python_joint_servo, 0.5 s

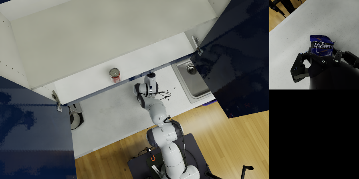R joints 1 51 -13 -86 21 116 16, 622 -64 42, -26 20 -94, 64 77 -1, 87. Camera 340 166 1683, 23 -10 -97, -40 -92 0
arm.servo_j([0.017, 0.884, -0.218, -1.497, 0.366, 2.032, 0.281])
arm.gripper.move(0.087)

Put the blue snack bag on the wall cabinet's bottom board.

arm.servo_j([0.024, 0.887, -0.211, -1.532, 0.372, 2.089, 0.267])
arm.gripper.move(0.088)
